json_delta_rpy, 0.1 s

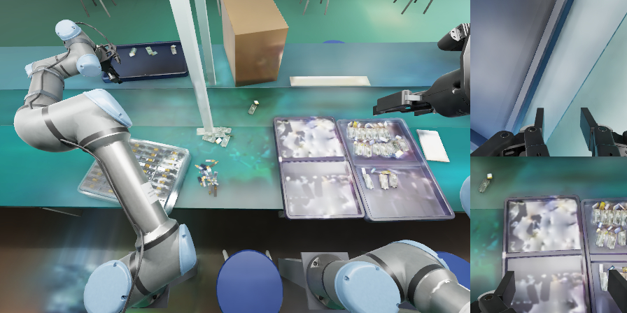R 369 -362 418, 46 0 -89, -1 -100 -1, 88. L 890 622 69, 30 1 -96, -83 -49 -26, 37. Camera 77 -2 766, 45 1 -89, 0 -100 -1

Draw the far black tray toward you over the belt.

{"left": {"position": {"x": 9.3, "y": -25.3, "z": 1.6}, "rotation": {"roll": 2.1, "pitch": -0.2, "yaw": -5.1}}}
